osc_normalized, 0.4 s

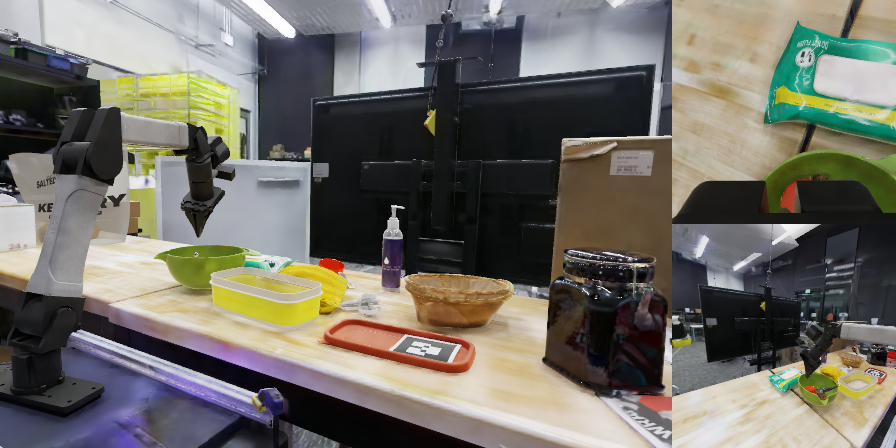R 427 18 127, 50 25 -83, 18 -97 -18, 0. Camera -431 -624 264, 95 30 -10, 31 -95 3

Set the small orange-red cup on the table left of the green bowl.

[-0.059, -0.104, -0.020, 0.048, 0.009, 0.191, -0.37]
